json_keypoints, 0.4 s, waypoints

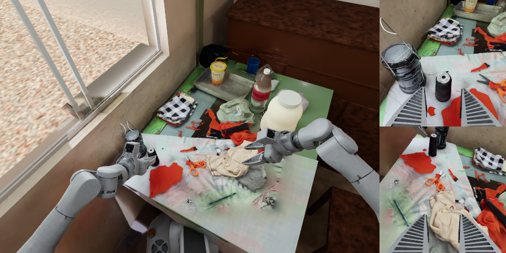R 497 -237 196, 32 50 -81, 93 -33 16, 60. L 564 190 133, 68 -20 -70, -29 -96 0, 65. Camera -5 10 1025, 63 -2 -78, -6 -100 -2
{"right": {"points": [459.6, -296.9, 292.6, 460.4, -223.7, 189.5, 534.6, -249.8, 202.3]}, "left": {"points": [482.2, 214.4, 217.5, 551.6, 149.3, 133.0, 576.1, 230.5, 133.1]}}

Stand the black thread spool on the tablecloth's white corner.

{"right": {"points": [459.9, -296.3, 293.6, 460.6, -222.8, 190.6, 535.2, -248.9, 203.7]}, "left": {"points": [525.7, 200.8, 173.1, 595.1, 135.5, 88.6, 619.7, 217.3, 88.7]}}
